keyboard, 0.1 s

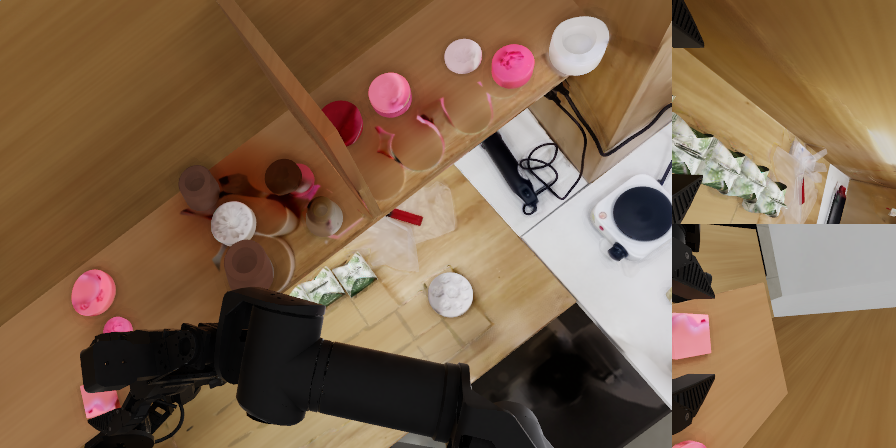R -507 798 5, -86 46 -24, -26 1 97, 71. L -482 1180 136, 36 57 73, 90 0 -44, 108. Camera 1309, -20 94 26, 98 21 0

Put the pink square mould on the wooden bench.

R> a2 f4 s1
